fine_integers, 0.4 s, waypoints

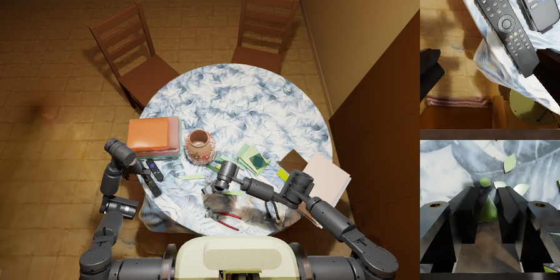R 379 80 18, 24 17 -95, 57 -82 0, 16. L 403 428 121, -4 2 -100, 4 -100 -2, 78. Camera 40 55 1236, 45 1 -89, -1 -100 -2
37942,8032,1771,-28824,-8946,-4364,1609,40255,42814,12056,-31242,-576,618,7760

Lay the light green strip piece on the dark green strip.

38058,7954,2775,-28896,-8825,-4264,2528,40257,42791,12055,-31239,-573,623,7760
